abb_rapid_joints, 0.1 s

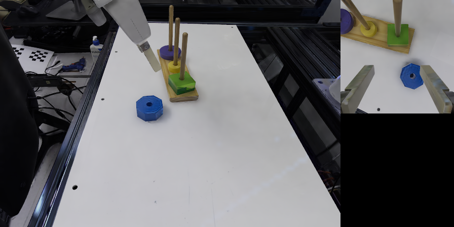R joints -10 39 19 -81 -19 94 -146, 610 5 146, -38 -17 -91, -41 91 0, 78. Camera 575 454 410, -4 -69 -72, -100 2 3
MoveAbsJ [-10.3,39.3,19.4,-80.6,-18.8,93.7,-145.7], vmax, fine, tool0;
g_MoveTo 77.8;

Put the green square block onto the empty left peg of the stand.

MoveAbsJ [-10.3,39.4,19.5,-80.1,-18.6,93.3,-146.0], vmax, fine, tool0;
g_MoveTo 78.2;
